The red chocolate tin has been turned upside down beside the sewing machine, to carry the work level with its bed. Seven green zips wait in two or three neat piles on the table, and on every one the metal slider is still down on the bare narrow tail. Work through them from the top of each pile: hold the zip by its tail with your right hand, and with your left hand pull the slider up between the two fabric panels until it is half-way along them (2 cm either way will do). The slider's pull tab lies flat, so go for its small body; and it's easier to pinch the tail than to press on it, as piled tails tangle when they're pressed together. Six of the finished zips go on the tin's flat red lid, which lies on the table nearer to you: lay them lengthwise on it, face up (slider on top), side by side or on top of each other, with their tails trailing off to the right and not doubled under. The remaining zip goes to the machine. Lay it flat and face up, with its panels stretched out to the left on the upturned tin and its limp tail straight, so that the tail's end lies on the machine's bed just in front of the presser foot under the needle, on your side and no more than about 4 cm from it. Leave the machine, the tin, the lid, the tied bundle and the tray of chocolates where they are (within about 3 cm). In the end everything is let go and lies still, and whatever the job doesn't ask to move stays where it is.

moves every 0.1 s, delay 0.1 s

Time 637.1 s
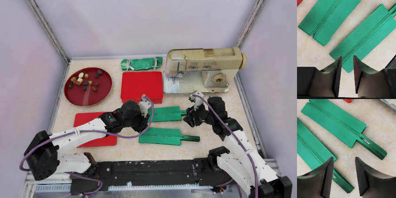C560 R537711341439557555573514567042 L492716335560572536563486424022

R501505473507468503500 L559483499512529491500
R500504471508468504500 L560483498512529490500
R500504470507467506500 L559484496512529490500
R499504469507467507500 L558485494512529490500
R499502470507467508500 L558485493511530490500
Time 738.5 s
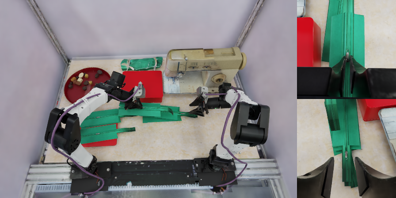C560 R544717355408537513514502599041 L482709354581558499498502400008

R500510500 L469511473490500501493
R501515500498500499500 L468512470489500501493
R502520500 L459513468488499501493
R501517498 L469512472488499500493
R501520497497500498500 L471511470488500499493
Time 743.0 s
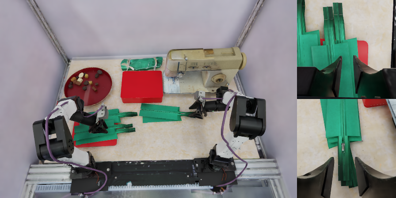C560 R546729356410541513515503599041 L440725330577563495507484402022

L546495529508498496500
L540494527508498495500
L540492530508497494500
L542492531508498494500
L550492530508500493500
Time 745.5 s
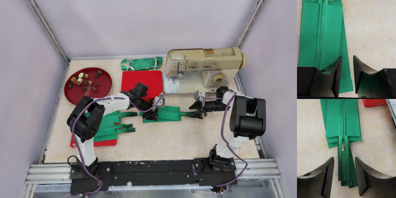C560 R546729356410541513515503599041 L509730350577562486491489401022

L552483524509502491500
L549485522508502491500
L546485522508501491500
L547484523509501491500
L545485519508502491500
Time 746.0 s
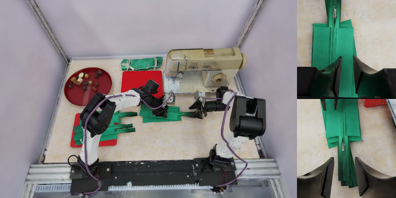C560 R546729356410541513515503599041 L520732354577562485488491401022

L540484517508502492500
L536483516508501492500
L532482515508501492500
L529484511507501492500
L529484511506501492500
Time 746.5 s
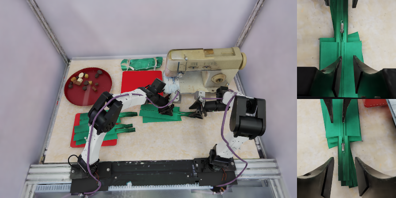C560 R546729356410541513515503599041 L528733357578561484485493401022

L529485511506501493500
L529484511506501492500
L528483510506501493500
L524483508506500493500
L522482507506500493500
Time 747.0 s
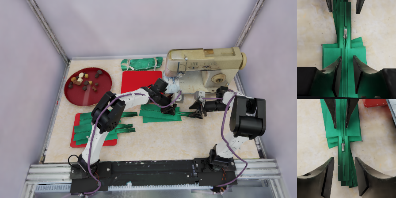C560 R546729356410541513515503599041 L531734358578560484485494401022

L520483507505500493500
L519482507505500493500
L519482507506500493500
L519482507506500493500
L519483507506500493500
L516485508506500493500
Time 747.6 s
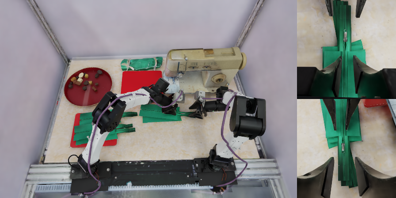C560 R546729356410541513515503599041 L534733358579559484484495401022

L511489508505500495500
L505494507503500497500
L502497504
L500500502
L498503500
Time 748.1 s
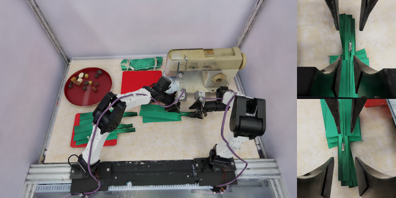C560 R546729356410541513515503599041 L537729360582556487484500401022

L497504499
L498503499
L498502500
L498502499
L498502499
L498501499
L498501499
L499501498
L499501498
L499501498
L499501499
L499501499
R496502500500500502500 L505502496
R493503500500499503500 L511503495
R493503499500499503500 L511503496
R492505500499500504500 L514504496
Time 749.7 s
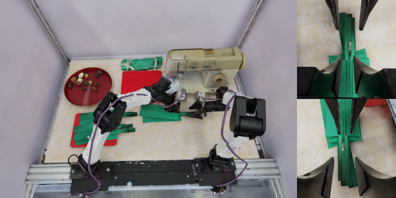C560 R546729356410541513515502599041 L537731359581557486484499401022

R490506499499499505500 L515502497
R489507498499499506500 L515500499
R488507499499498506500 L515499501
R490506498498499506500 L512497502502498498500
R491506499498499505500 L510497504502498498500
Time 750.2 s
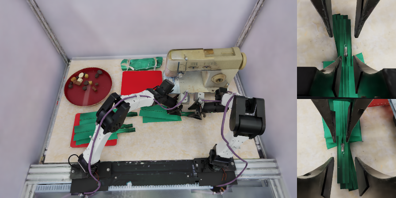C560 R545732356409539514515501599041 L540734357580558484483496402022

R492507498498499505500 L509498505503498498500
R493507498497499504500 L508499505503498498500
R493507497497499504500 L508500504503499498500
R493505497497499504500 L507500503502499498500
R493504497498499504500 L507500503
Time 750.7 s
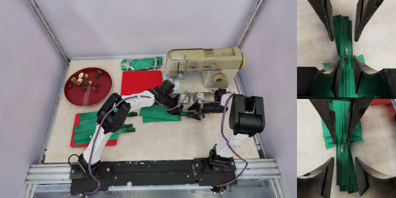C560 R545733357409539514515501599041 L541734357581557485483498401022

R493503497497499504500 L506500502
R493502497497499504500 L506500502
R493502497497499504500 L506500502
R493502497497499504500 L506499502
R494501497497499504500 L505499501
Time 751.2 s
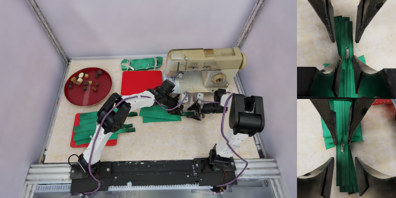C560 R544734356408538513515502599041 L541734358581556485483498401022

R496500498498500503500 L504499501
R498499499 L503500501
hold
hold
hold
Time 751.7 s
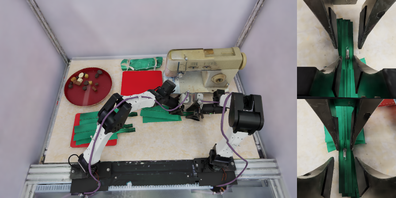C560 R543734356407535512515504599041 L542734358582556486484499401022

hold
R502500500 L500499501
R503500500 L502499500
R504500500 L503500500
R505500500 L503500499
R505500501 L503499498
R504500501 L501499498
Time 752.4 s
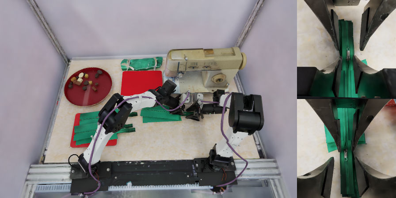C560 R543734355407535512514504599041 L543734358582556486484499401022

R504500502
R504499503
R504499503
R504499503
R503499504
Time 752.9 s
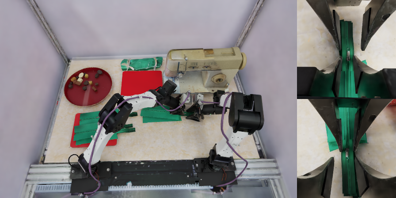C560 R543734355407535512514505599041 L544734358582556487484499401022

R502498504
R501499504
hold
hold
hold
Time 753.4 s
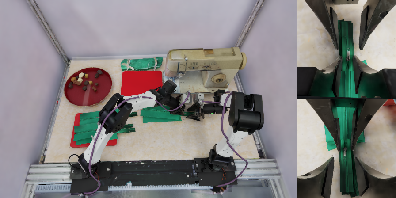C560 R544734356407535512514503599041 L544734358582556487484499401022

hold
L501499498500500500495
L503499498500500500495
L502501498
L502502499
L501503501
L500504502
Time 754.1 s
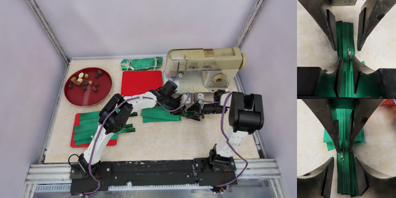C560 R544734356407535512514503599041 L544735357582556486484499401018

L500503502
L500503501
L500503502
L500503502
L500503502
L500503502
L500503501
L500503501
L500503501
L500503501
L499502501
L499502500
L499502500
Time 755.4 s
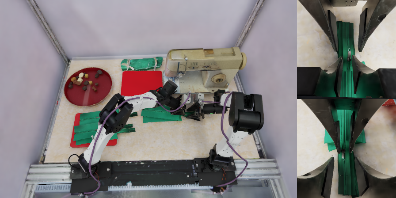C560 R544734356407535512514503599041 L545735357582556487484500401018

L499502500
L499502500
L499502500
L499502500
L499502499
L499502499
L499502499
hold
L499502499
hold
L499502499
L499502499
L499501499500500501482
L499501499499500501482
L499501499499500501484
L499501499499500501484
L499501499500500501484
L499493499
L499485499
L499485499
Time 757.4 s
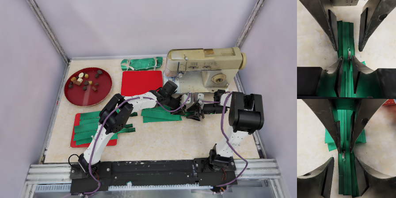C560 R544734356407535512514503599041 L545735357582556487484500401017

L499485499
L500486500
L500486500
L501486500
L502486501
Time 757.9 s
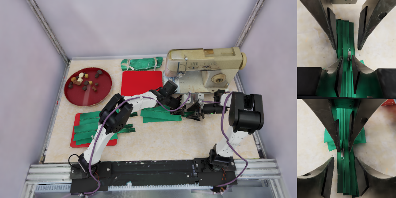C560 R544734356407535512514503599041 L544735357580558486484497401017

L502486502
L503486502502500497490
L504487503502500496490
L505487503502501496490
L505488503502501496490
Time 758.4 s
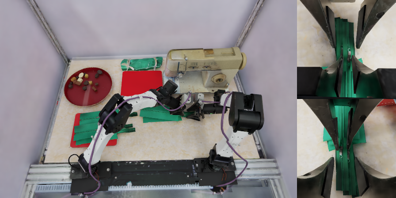C560 R544734356407535512514503599041 L543734357580559486485497401017

L504491503502501496490
L504493502502501497490
L504495502501501497490
L503497501
L502498501
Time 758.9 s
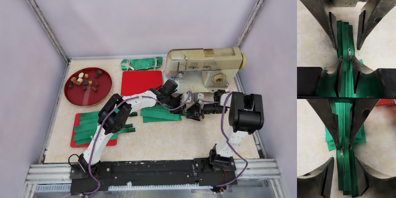C560 R544734356407535512514503599041 L544732357581558487485499401017

L502498500
hold
hold
hold
hold
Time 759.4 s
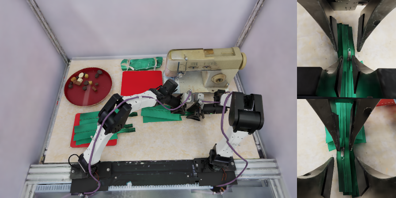C560 R544734356407535512514503599041 L544731357582556486484499401017

hold
L499502501
L499502500
L499502500
R500500501 L499502502
R500500502 L500502504
R500500503 L500503506
R501499504 L500506506
R501499503 L498516502
